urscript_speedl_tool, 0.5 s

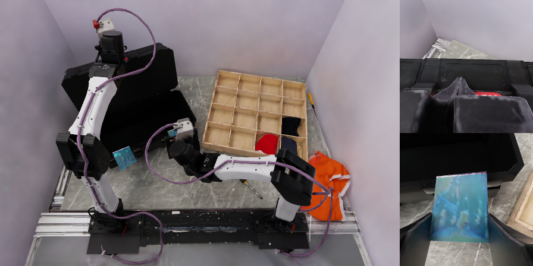R -68 807 451, -32 35 88, 94 2 33, 65. L -320 629 707, -42 33 84, 90 1 45, 0. Camera 956, 1 86 52, 100 -1 0

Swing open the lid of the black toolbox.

speedl(in_tool([0.000, -0.004, -0.001, 0.00, 0.00, 0.00]), a=5) # right
rq_move(125) # right
speedl(in_tool([0.026, 0.001, 0.031, 0.00, -0.01, -0.01]), a=5) # left
rq_move(255) # left
